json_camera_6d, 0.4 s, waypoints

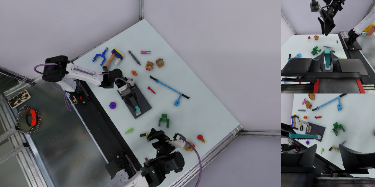R 101 221 729, 19 -59 78, 74 61 28, 85. L -22 74 739, 55 80 -23, -83 53 -15, 20. Camera 955, 0 -26 -97
{"right": {"position": [0.101, 0.221, 0.729], "rotation": [0.645, -0.526, -0.554, 0.740, 0.611, 0.282], "gripper": 0.085}, "left": {"position": [-0.022, 0.074, 0.739], "rotation": [-0.005, -0.273, -0.962, -0.833, 0.533, -0.147], "gripper": 0.020}}

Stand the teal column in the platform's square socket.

{"right": {"position": [0.101, 0.221, 0.729], "rotation": [0.645, -0.526, -0.553, 0.740, 0.611, 0.282], "gripper": 0.085}, "left": {"position": [-0.022, 0.082, 0.764], "rotation": [0.003, -0.271, -0.963, -0.834, 0.531, -0.152], "gripper": 0.000}}
